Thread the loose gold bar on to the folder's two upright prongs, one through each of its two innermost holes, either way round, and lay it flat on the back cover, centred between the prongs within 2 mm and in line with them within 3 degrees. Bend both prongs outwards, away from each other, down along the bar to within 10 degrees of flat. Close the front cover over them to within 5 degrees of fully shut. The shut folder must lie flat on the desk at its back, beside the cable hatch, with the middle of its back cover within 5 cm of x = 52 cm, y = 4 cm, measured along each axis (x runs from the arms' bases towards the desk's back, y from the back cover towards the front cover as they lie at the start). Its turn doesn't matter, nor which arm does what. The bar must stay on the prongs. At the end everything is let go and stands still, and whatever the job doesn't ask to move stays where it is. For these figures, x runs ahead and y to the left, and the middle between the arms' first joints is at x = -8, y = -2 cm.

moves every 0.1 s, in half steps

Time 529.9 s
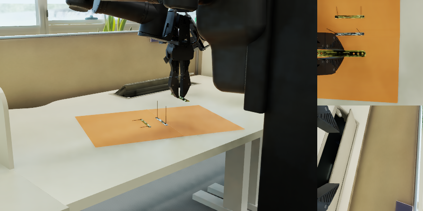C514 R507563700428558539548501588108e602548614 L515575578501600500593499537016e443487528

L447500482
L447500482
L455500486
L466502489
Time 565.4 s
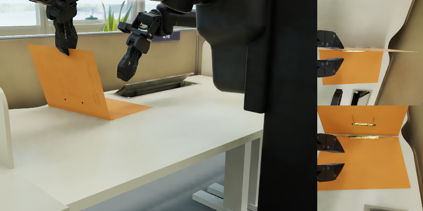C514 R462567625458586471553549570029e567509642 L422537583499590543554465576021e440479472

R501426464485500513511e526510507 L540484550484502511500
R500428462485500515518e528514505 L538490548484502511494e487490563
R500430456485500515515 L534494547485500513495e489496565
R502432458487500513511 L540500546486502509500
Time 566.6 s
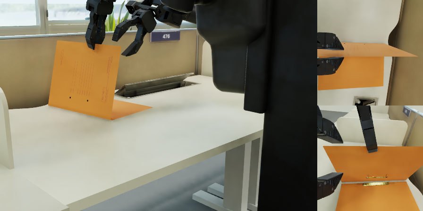C514 R461536597440562449538578550069e578515642 L438535605479597516559500581018e439469508

R475468433487498513500 L509500516500500500507
R486478461492498506500 L511486516500500500513
R493484486e492512492 L511472518500498500511
R502490506e502508496 L500452508500500500523
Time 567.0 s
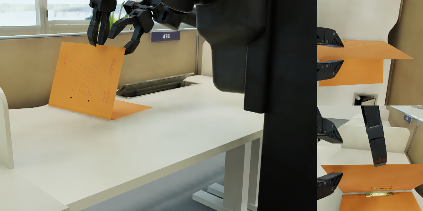C514 R459534590439558446535581547070e576518640 L441532608480597515559500580032e439468509

R506494510 L486438495500500500518
R515504527502500500500 L469452471506500498527
R523510535 L458474452510500496520
R521510535502500500500 L462490448508500494513
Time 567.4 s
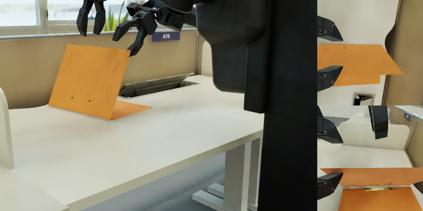C514 R462536595440559446535580548070e579519641 L436524603481596519560496580058e439466503

R526518539504500500500 L468492449508502494520
R532526545506500498500 L468494445510504494516
R530530549506502498500 L466494447510502494512
R528532543504502498500 L470496447510502494520
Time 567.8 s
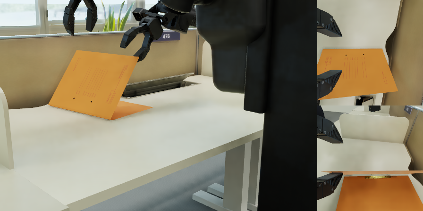C514 R469544604441562448538578551070e585518642 L428523590487596526561487578078e438470488

R528538543504500498500 L470498443510504494517
R526538541504500498500 L470500443508502494513
R524542537504502498500 L474500451508500496516
R523548535506500498500 L476502455508500496512
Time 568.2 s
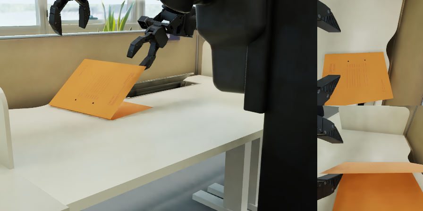C514 R474554612443566451540575553070e590518643 L423523580492594532562480576097e439474477

R521546533 L480504459506502496509
R517548529504500498500 L483502471504502496508
R517556525506500498500 L487502481504500498505
R515554521504500498500 L491502486
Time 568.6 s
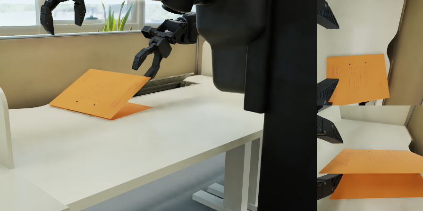C514 R478566617444569453541572556070e592520642 L420523574494593535562476574106e440476471

R515556519504500496500 L496502492
R511558518504500496500
R506540510
R504538506502500500500
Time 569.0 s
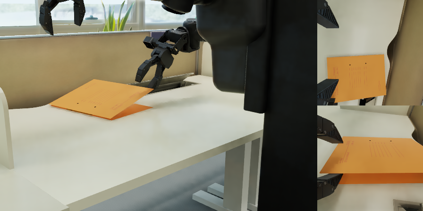C514 R481578621446572455543569558070e593522641 L420523573494593535562476574107e441477470

R504542510504500500500
R502528504
R502522504
R502522506502500500500
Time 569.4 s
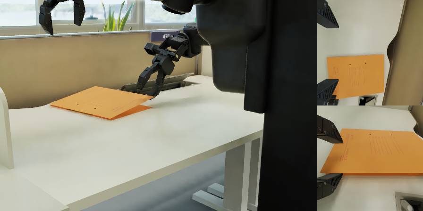C514 R483585623447573457544567559070e593523640 L420523573494593535562476574107e441476470

R502518506
R500508508e498510494 Le502488500
R502506512 Le502488500
R500502510
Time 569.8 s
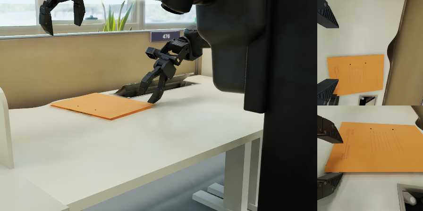C514 R484589624448574457545566560070e593525639 L420524573494593535562476574107e441475470

R500496510
R502492512
R503490516
R503490516
